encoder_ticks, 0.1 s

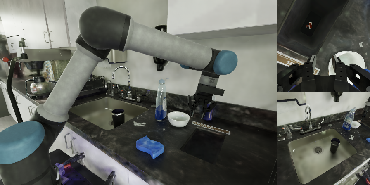R joints -220 -55 70 -95 -86 -251, 614 -319 91, -10 17 -98, -49 85 20, 36. Camera -52 -486 382, 75 60 -27, 62 -78 -2
-455,1427,2848,968,1067,-804,36

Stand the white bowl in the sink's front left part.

-414,1489,2712,1088,1096,-764,36
